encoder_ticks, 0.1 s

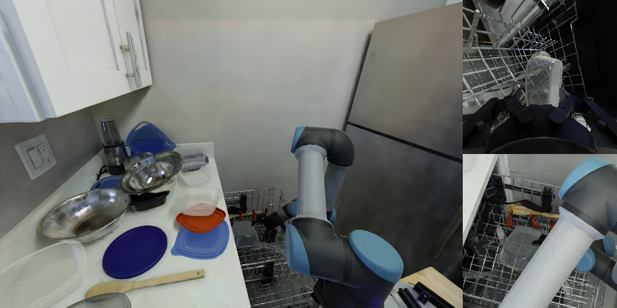R joints -206 -27 111 -136 -41 154, 494 116 -305, -4 86 -52, 32 50 80, 85. Camera -245 415 540, 89 -17 -42, -19 -98 1
-294,1740,3315,501,1577,3797,85

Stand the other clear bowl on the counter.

-289,1745,3315,491,1579,3802,85
